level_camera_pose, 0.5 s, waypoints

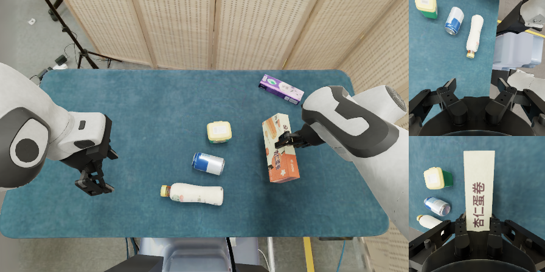R 278 701 234, -40 92 -2, 92 40 2, 39. L -230 558 112, 24 95 -21, 11 -25 -96, 85. Camera 839, 1 93 36, 100 -1 0
R569675308460592498592540502039 L443640278524595479511475404085

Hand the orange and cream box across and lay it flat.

R527664306412547505547588501000 L449647290564566461527433431085
